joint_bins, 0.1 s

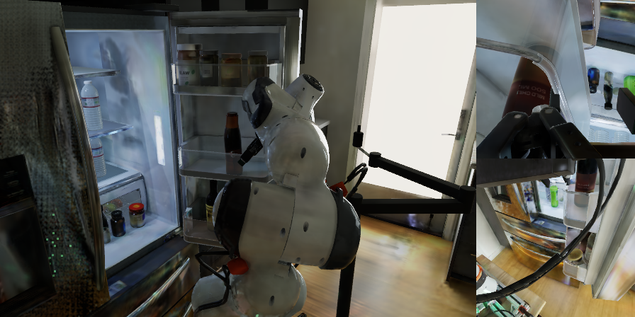R joints -38 -45 -20 -135 23 114 -79, 288 -299 414, 66 3 -75, -25 95 -18, 53. Camera -406 456 789, 65 -68 -34, -72 -69 0

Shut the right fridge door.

125 120 136 122 129 130 139 153
